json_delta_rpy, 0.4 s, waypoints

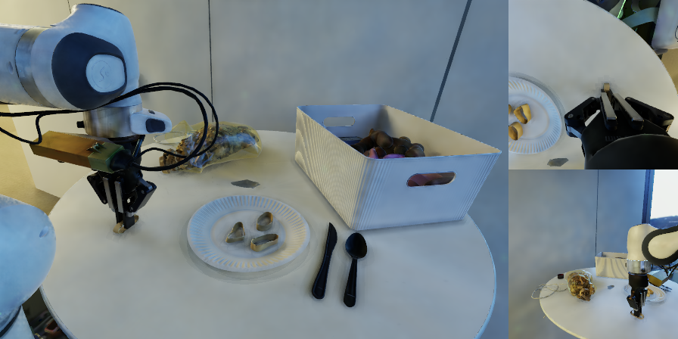R 255 28 20, -7 0 -100, -6 100 0, 12. Camera -62 -355 346, 83 33 -44, 39 -92 4

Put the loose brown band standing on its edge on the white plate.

{"arm": {"position": {"x": 5.8, "y": -6.0, "z": 36.0}, "rotation": {"roll": -0.2, "pitch": -0.1, "yaw": -2.7}, "grip": 0.00}}
